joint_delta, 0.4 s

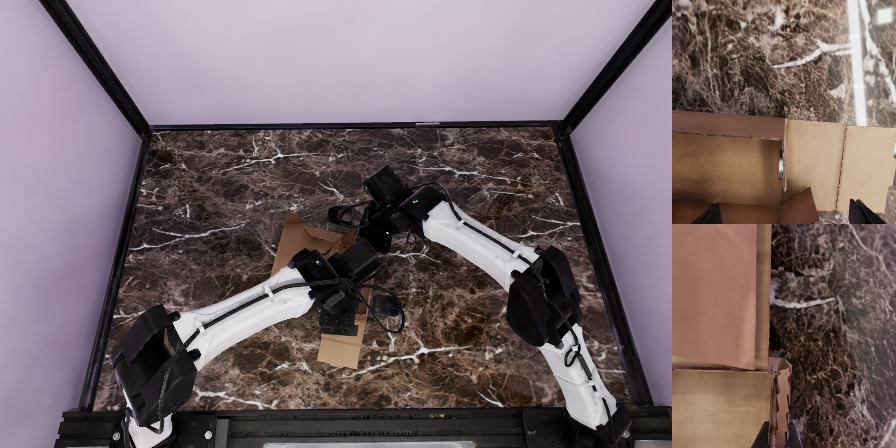R joints 44 142 121 -46 -16 -34, 405 6 41, 10 46 -88, 97 -23 -1, 8. L joints -55 116 90 -53 8 41, 226 35 84, -1 -24 -97, -99 12 -2, 67. Camera 40 58 908, 42 0 -91, -1 -100 -1

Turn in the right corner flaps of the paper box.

R502502500489510501497 L490519485597442553461
